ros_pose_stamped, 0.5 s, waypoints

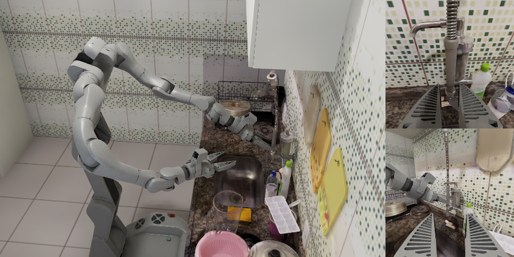R 624 -163 320, 74 66 -14, 67 -74 0, 70. L 836 67 246, 85 -3 -53, -3 -100 0, 42. Camera 614 -1548 1431, -9 82 -56, 99 11 0
right_pose: {position: {x: 0.6242, y: -0.1629, z: 0.3198}, orientation: {x: -0.706, y: -0.271, z: -0.611, w: 0.234}}
right_gripper: {position: 0.0704}
left_pose: {position: {x: 0.8358, y: 0.0670, z: 0.2460}, orientation: {x: 0.874, y: -0.013, z: 0.487, w: 0.007}}
left_gripper: {position: 0.0418}

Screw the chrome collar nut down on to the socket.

right_pose: {position: {x: 0.6242, y: -0.1636, z: 0.3195}, orientation: {x: -0.707, y: -0.271, z: -0.610, w: 0.235}}
right_gripper: {position: 0.0721}
left_pose: {position: {x: 0.8379, y: 0.0645, z: 0.2347}, orientation: {x: 0.874, y: -0.006, z: 0.486, w: 0.003}}
left_gripper: {position: 0.0439}
